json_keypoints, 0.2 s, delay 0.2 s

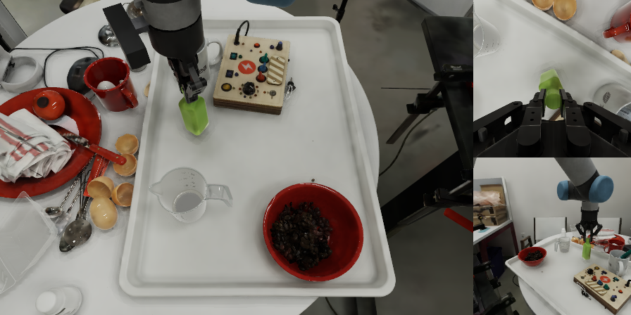R 590 -52 142, 1 -1 -100, 53 -85 1, 18. Camera 485 292 568, 3 -45 -89, -100 -6 0
{"arm": {"points": [589.8, -51.4, 262.4, 580.5, -36.2, 142.3, 600.5, -68.1, 142.6]}}

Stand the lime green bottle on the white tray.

{"arm": {"points": [586.9, -52.5, 244.1, 581.5, -44.4, 124.1, 592.3, -61.6, 124.1]}}
